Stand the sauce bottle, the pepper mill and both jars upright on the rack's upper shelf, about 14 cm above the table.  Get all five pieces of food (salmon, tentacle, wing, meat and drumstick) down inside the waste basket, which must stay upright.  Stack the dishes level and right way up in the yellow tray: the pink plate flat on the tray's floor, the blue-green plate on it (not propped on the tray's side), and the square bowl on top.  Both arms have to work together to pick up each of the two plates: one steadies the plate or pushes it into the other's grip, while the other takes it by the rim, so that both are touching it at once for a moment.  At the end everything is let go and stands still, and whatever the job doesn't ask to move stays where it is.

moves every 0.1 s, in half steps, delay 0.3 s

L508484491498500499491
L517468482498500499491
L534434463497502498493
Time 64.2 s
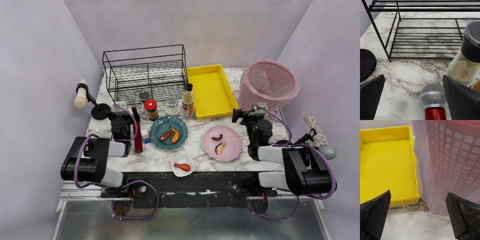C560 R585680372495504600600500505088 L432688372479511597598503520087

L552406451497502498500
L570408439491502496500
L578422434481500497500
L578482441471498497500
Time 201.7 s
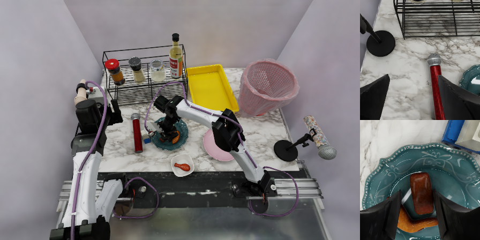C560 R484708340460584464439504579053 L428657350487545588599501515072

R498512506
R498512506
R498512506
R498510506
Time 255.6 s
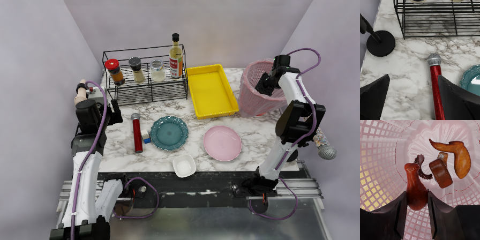C560 R609687398500589546585524453032 L428657350487545588599501515073

R496524524504504508490
R497520522506504506490
R498516521506504506490
R498516521506504506490
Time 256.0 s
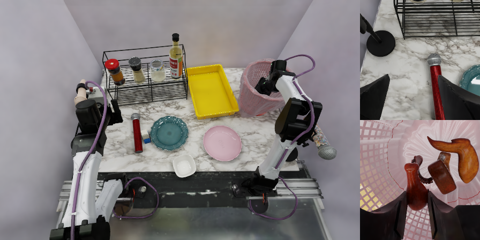C560 R608694398498590543583526451032 L428657350487545588599501515073

R498514521506502506490
R499516519504502505490
R498514518504502505490
R498508518505502503490
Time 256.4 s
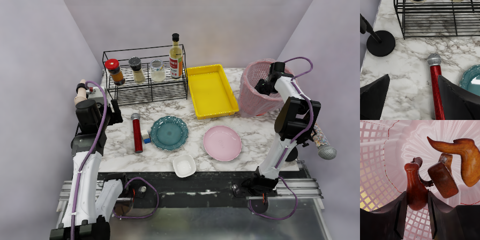C560 R608697398496590543582527450032 L428657350487545588599501515073

R498502518506502502490
R499498519506502502490
R499496519506502502490
R499496519506502502490
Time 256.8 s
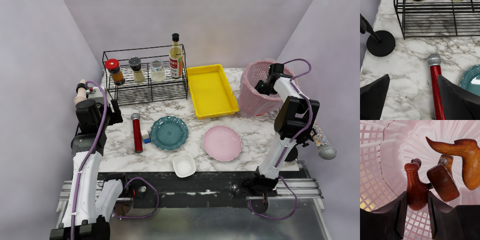C560 R608699398495591541582527450032 L428657350487545588599501515073

R499496519508502503490
R501496517506502502490
R500494514506502502490
R501494510
R500494507
R499494504
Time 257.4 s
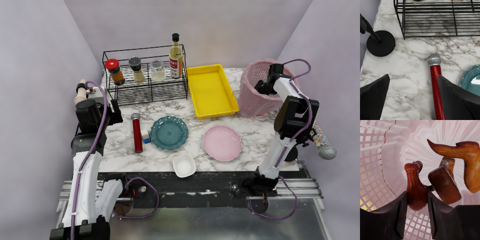C560 R608700400495590543581529449032 L428657350487545588599501515073

R501494503
R501496503
R501496503
R501496503
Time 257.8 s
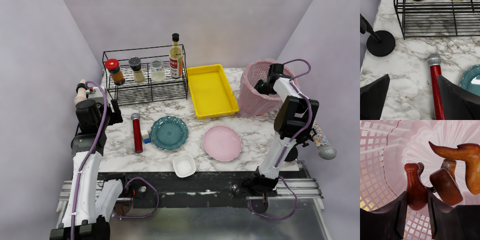C560 R608699400495590544581530449032 L428657350487545588599501515073

R501496503
R501496503
R501496503
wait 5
R499500497500500500514
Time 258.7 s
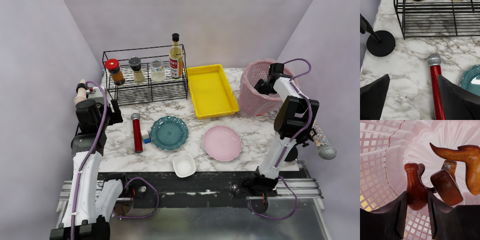C560 R608699401495589544581530449032 L428657350487545588599501515073

R499500497500500500512
R499500497500500500512
hold
hold
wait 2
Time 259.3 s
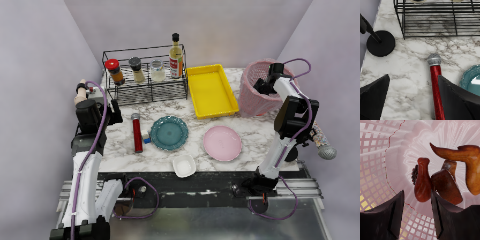C560 R608699401495589544581530449043 L428657350487545588599501515073

R501480498502500497500
R503460499504498493500
R506432502509498489500
R511402502514498486500
R513380502518496481500
R514364500522496478500
R513360499521494476500
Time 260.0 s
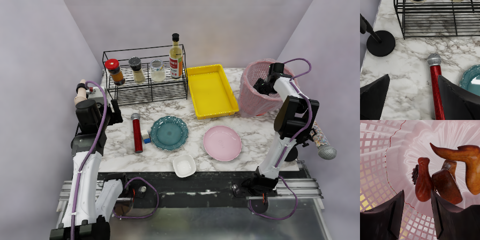C560 R608697401495589545581530450043 L428657350487545588599501515073

R512366496518494476500
R507402493511496481500
R505408489509496482500
R503408485508496481500
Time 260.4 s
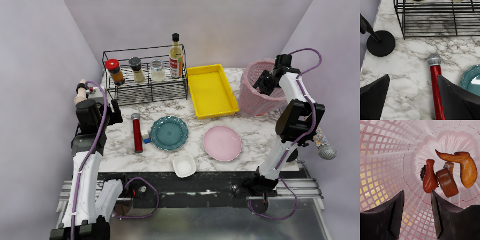C560 R610680403501584555584530454043 L428657350487545588599501515073

R503392488512494479500
R502402489513494480500
R502396487513494480500
R502396479512494479500
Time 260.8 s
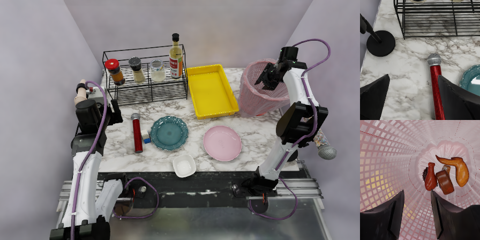C560 R611670404504581558586527456043 L428657350487545588599501515073

R502384482514494476500
R501406484512496479500
R487424455508490477486
R476438428505484474486
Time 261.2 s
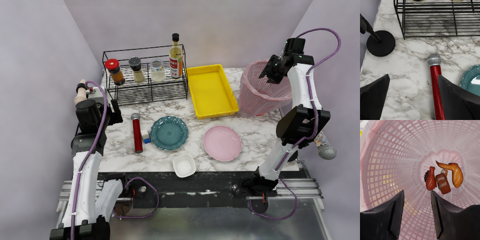C560 R612657405508576564588524460043 L428657350487545588599501515073

R470444415505480472489
R463458408505478472500
R464478411505476472500
R465502412500476471500
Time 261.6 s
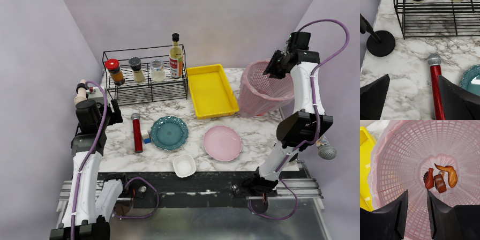C560 R609649399510573567592518466030 L428657350487545588599501515073

R479506442501482477500
R477504448501482477500
R472506448504482476500
R464518432501478474500
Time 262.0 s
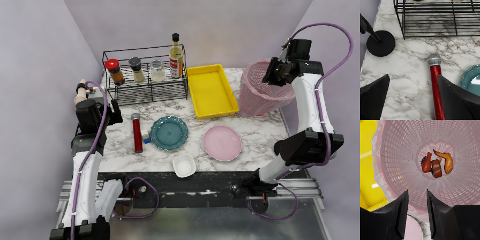C560 R603647384508573568597510478030 L428657350487545588599501515073

R472508445503484478500
R474504449506482477500
R473510451507482476500
R463530437502478472500
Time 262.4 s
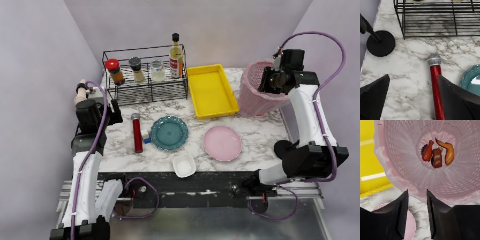C560 R597650375506573568599502488030 L428657350487545588599501515073

R473522451501484477500
R474518456503484478500
R475522459502484475500
R462542446499478473500
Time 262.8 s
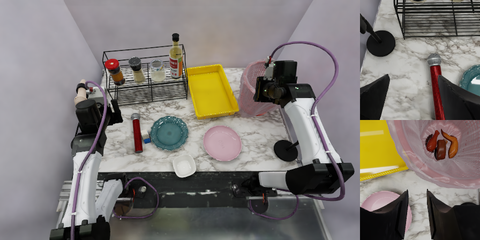C560 R590653366505573568600494499030 L428657350487545588599501515073

R471532457500484476500
R475528459501484477500 L513504499497504501460
R475528459504484476500 L527508499497506501460
R462544448502480472500 L540512498496510502460
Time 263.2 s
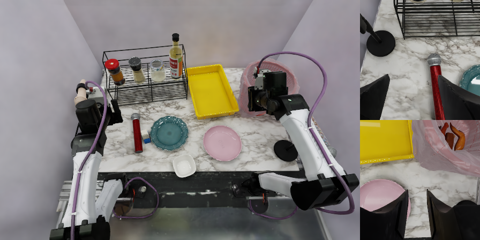C560 R583658358502573568598487511030 L428657350487545588599501515073

R475534459501486477500 L531512497496506502465
R477530463504488476500 L541520493493508503469
R478532464502488475500 L553530492491510503484
R467546449502484472500 L576538491488516504500
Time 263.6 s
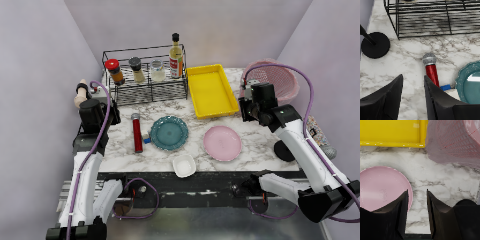C560 R576663351500573568595479523030 L433657351492545589600502508016

R476534460500488478500 L554536491486510503500
R483532460503492478500 L550538490486508503500
R483534460503492478500 L550540493485508504500
R474546446501488474500 L570542492486512507500
